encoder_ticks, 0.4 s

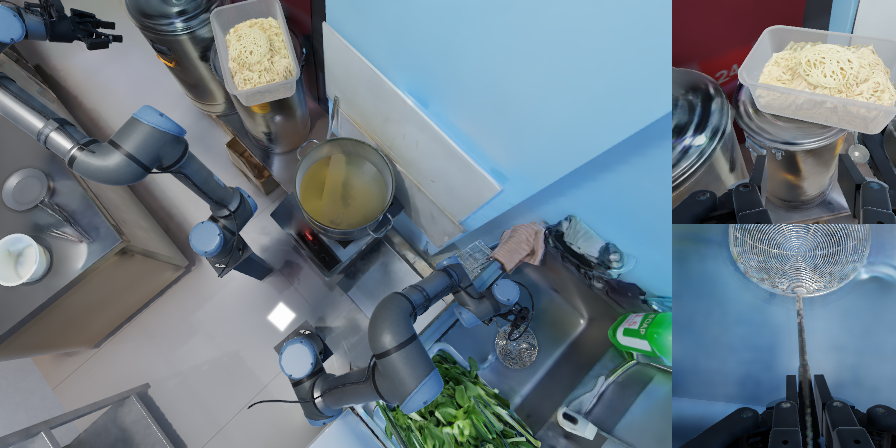R joints -102 -128 -92 -43 72 65, 630 -607 162, 4 -33 -94, -98 -19 2, 13. L joints 14 -109 -51 -138 41 124, 199 826 656, 81 -11 -58, -14 -99 0, 50. Camera 182 -223 1510, 16 19 -97, 77 -64 0
888,590,1002,1558,2863,2787,13,2210,810,1470,475,2512,3461,50

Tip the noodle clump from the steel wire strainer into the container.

888,590,1002,1558,2863,2786,40,2210,810,1470,475,2512,3461,50
